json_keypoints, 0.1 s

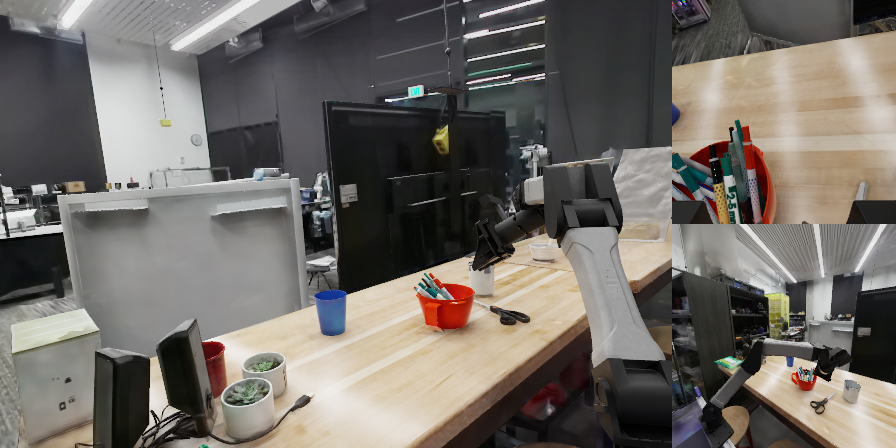R 401 -350 128, 82 20 -54, 7 -97 -25, 29. Camera -85 522 381, 77 -63 -12, -64 -76 -7
{"arm": {"points": [303.0, -373.4, 193.1, 399.4, -326.2, 134.3, 402.7, -373.3, 122.1]}}

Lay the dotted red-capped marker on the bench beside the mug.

{"arm": {"points": [318.5, -369.2, 185.2, 416.4, -306.7, 146.7, 427.0, -351.5, 131.4]}}
